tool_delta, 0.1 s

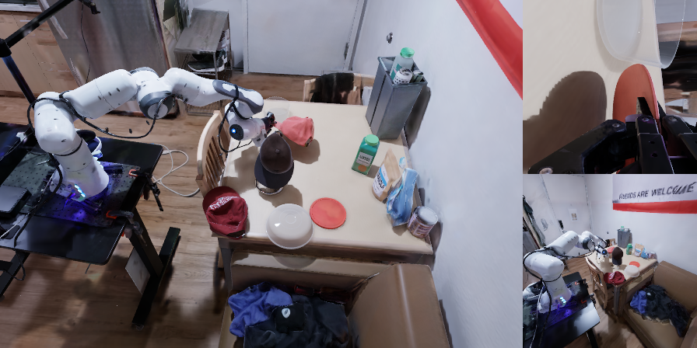R 74 1157 1290, 49 50 72, 29 -87 41, 4. Camera 1253, 1 77 64, 100 -1 0

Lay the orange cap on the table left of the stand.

R501491503500500500540
